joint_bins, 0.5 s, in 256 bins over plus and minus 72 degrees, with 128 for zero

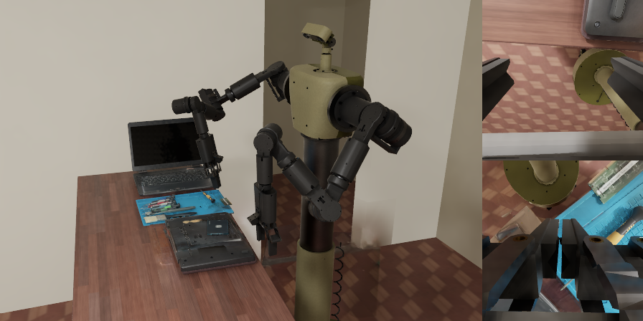R joints -30 77 43 -77 65 113 -88, 379 -165 46, -19 17 -97, 66 76 0, 3. L joints -126 -79 112 -110 -35 138 -39, 400 413 68, -5 -1 -100, 0 -100 1, 78. Camera 941 1679 852, -32 -88 -34, -94 34 0

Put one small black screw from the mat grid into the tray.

122 127 132 127 124 128 124 54 128 128 128 128 128 128 128 255
